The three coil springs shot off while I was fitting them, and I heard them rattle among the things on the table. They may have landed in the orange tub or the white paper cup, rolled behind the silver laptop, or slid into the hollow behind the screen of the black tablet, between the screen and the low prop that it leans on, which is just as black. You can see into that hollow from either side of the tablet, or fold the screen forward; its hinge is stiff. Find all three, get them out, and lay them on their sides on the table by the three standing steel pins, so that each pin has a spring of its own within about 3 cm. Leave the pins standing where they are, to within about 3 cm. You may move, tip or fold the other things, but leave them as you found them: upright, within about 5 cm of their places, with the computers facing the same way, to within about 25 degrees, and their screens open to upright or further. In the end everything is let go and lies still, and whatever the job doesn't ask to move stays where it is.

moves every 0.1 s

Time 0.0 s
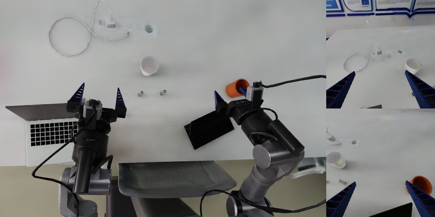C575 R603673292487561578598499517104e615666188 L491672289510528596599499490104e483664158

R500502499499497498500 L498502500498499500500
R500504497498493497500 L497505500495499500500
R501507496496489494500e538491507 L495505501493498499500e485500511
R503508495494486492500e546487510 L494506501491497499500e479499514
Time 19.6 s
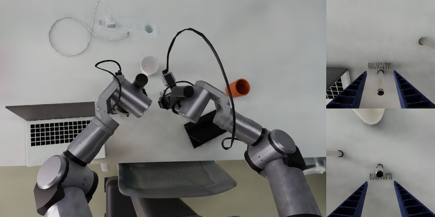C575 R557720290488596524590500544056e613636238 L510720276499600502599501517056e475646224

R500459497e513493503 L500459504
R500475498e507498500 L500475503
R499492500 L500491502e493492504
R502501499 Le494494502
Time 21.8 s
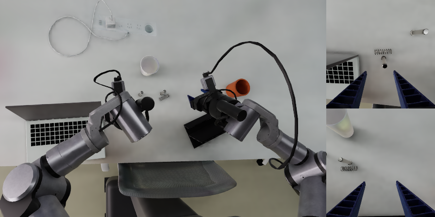C575 R584707294479585549590498543065e647634222 L508708270498599515599499516056e460640221

R521495503506501504513 L499497495502501501500
R527493505508501505513 L500496493503501501500
R537494506509501504508 L499496492504501501500
R522496503506500503500 L498498494
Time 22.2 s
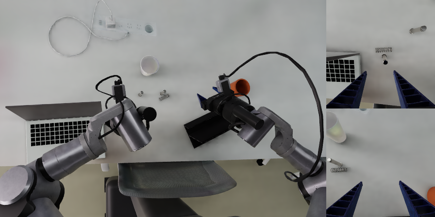C575 R596704296475577559591499541077e657631212 L508706268497598520599500515056e457638219

R523495503506501503500 L498498494502501501500e491491500
R527492506509500505500 L498497493503501501500e489489500
R537494506510501504500 L499496492504502501500
R525497503506501502500e510497481 L500498495
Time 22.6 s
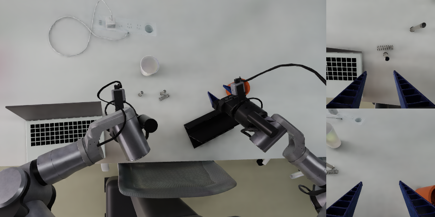C575 R607701298471568567591498541078e664627203 L507705266497597524599500514056e454635219

R525497503505501503513 L499498494502501500500
R529493506508501505513 L498497494503500500500
R540495506509502504508 L498496492504500501500e491492497
R526498503506501502500 L499498494e493491501
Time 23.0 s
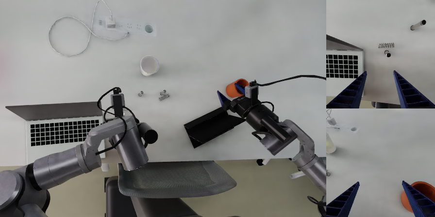C575 R618699300468559574592499540090e667625196 L507704263496596528599500514056e451634217

R527497504506501502500 L500497495503502500500
R530493506509501504500 L499496494503501500500
R538495506509502504500 L499496492503501501500
R526498503506501503500 L499498494
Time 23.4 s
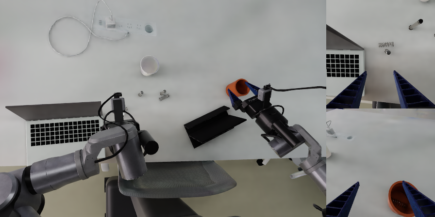C575 R628696302466549580592500539090e669623192 L507702261496595532599500513056e450633216

R522498503505501502513 L499499495502501500508
R519498503505501502513 L498498496502500500508e495492500
R520499502504501501508 L499498495502500500505e496492502
R516498502503501501500 L500498497
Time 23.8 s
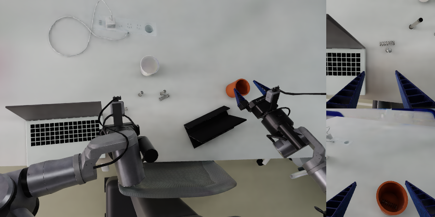C575 R636695303466542584593499538102e669622191 L506701259496594535599500512064e448631216

R513499502503501501500 L500499497
R510499501 L499499498501500501500
R508500501502500501500
R507499501
